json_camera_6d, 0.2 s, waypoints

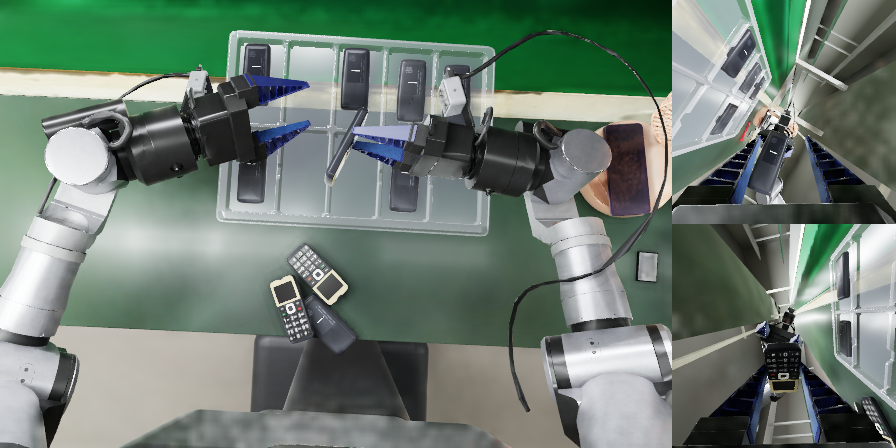R 29 -118 676, -97 -24 -1, -6 19 98, 47. L -46 -162 678, 89 -36 27, 2 -57 -82, 67. Camera 854, 0 -5 -100
{"right": {"position": [0.029, -0.118, 0.676], "rotation": [0.235, -0.951, 0.201, -0.055, 0.193, 0.980], "gripper": 0.047}, "left": {"position": [-0.046, -0.162, 0.678], "rotation": [-0.447, -0.741, 0.501, 0.016, -0.567, -0.824], "gripper": 0.067}}

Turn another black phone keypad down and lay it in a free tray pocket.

{"right": {"position": [0.029, -0.119, 0.674], "rotation": [0.236, -0.951, 0.199, -0.059, 0.190, 0.980], "gripper": 0.030}, "left": {"position": [-0.044, -0.142, 0.675], "rotation": [-0.363, -0.836, 0.412, 0.030, -0.453, -0.891], "gripper": 0.068}}
